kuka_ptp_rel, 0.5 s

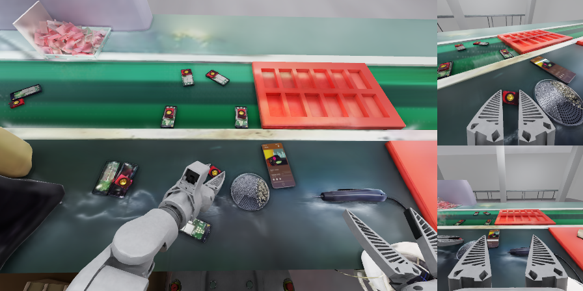R joints -129 3 8 -163 6 -17 6, 332 -254 191, 92 2 -38, 1 -100 -1, 119. L joints 66 16 12 -131 -2 60 -16, 496 75 18, 66 -38 -65, -49 -87 0, 43. Camera 273 76 569, 50 -2 -86, -1 -100 2

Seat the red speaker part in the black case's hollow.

L: PTP_REL {A1 -5.13, A2 14.98, A3 -4.69, A4 0.03, A5 -5.95, A6 -1.91, A7 -18.92}
L: GRIP(33.6)
